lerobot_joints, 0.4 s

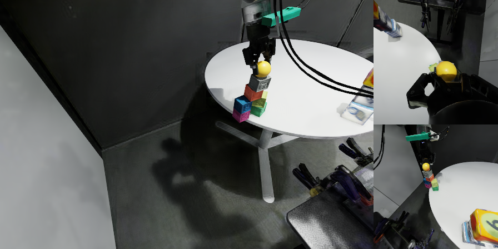R joints 7 38 -2 -86 0 102 -2, 600 51 238, -38 -5 -92, -14 99 0, 61. Camera 148 547 605, 65 -25 -72, -43 -90 -8
{"j1.pos": 6.5, "j2.pos": 37.8, "j3.pos": -1.7, "j4.pos": -86.4, "j5.pos": 0.0, "j6.pos": 101.7, "j7.pos": -1.9, "grip.pos": 69}

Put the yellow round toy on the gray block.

{"j1.pos": 6.7, "j2.pos": 37.3, "j3.pos": -1.8, "j4.pos": -87.0, "j5.pos": -0.2, "j6.pos": 102.0, "j7.pos": -2.2, "grip.pos": 23}
